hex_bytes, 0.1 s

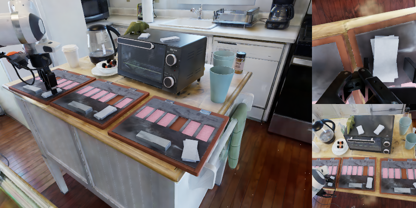R -468 378 757, 0 100 0, -71 0 71, 59. Camera 410, -2 52 85, 100 3 0

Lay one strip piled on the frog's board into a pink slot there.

800800800800800800AAC
